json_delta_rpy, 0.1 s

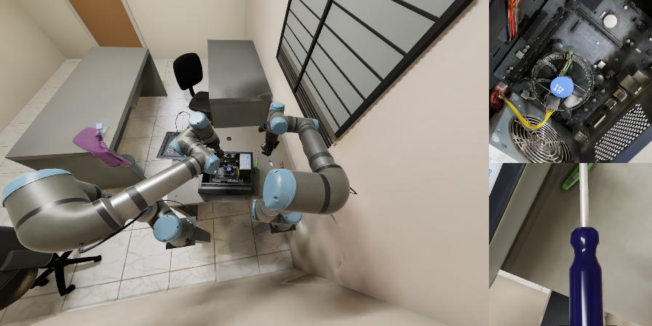R 381 -271 295, -29 2 -96, 37 -92 -13, 20. L 394 48 335, 11 -18 -98, 85 53 0, 12. Camera -110 5 1075, 48 -12 -87, -13 -99 6

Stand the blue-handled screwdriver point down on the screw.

{"right": {"position": {"x": 6.5, "y": 10.5, "z": 9.6}, "rotation": {"roll": -1.3, "pitch": 2.9, "yaw": 0.1}, "grip": 0.00}}
